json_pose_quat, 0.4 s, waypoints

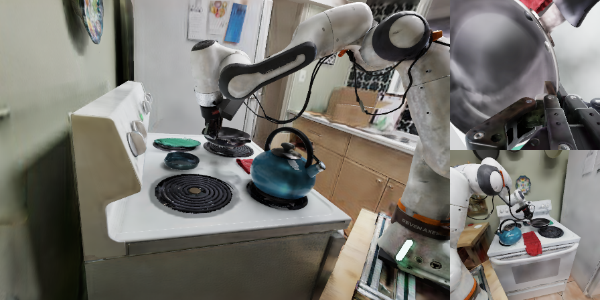R 636 207 82, 12 -42 -90, -27 86 -44, 6. Camera 104 813 320, 59 -74 -32, -75 -65 13
{"arm": {"position": [0.636, 0.207, 0.082], "rotation": [0.026, -0.148, 0.963, -0.224], "gripper": 0.006}}

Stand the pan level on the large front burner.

{"arm": {"position": [0.691, 0.116, 0.071], "rotation": [0.018, -0.091, 0.972, -0.214], "gripper": 0.000}}
